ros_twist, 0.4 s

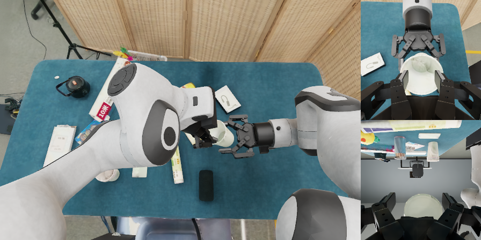R 442 -148 213, -11 98 -15, -99 -11 1, 76. L 434 -110 298, 4 -58 -82, -100 -8 0, 44. Camera 232 -36 865, 37 3 -93, 8 -100 0

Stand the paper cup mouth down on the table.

right_twist: {linear: {x: 0.000, y: 0.002, z: -0.001}, angular: {x: 0.01, y: 0.00, z: 0.00}}
right_gripper: {position: 0.076}
left_twist: {linear: {x: 0.000, y: 0.000, z: 0.000}, angular: {x: 0.00, y: 0.00, z: 0.00}}
left_gripper: {position: 0.045}
